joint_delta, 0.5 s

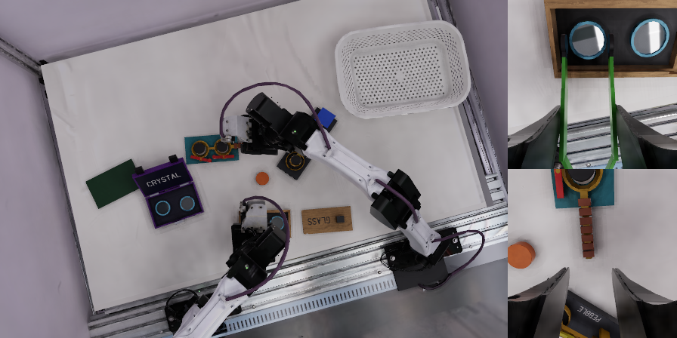R joints 38 132 117 -49 -19 -34, 397 46 87, 14 50 -85, 97 -24 2, 37. L joints -58 73 45 -48 -15 -42, 134 130 70, 34 -9 -94, -23 -97 1, 51. Camera 219 108 1322, 8 -2 -100, -26 -97 0

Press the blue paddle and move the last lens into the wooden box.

R511523468591465495501 L500499500500500500498
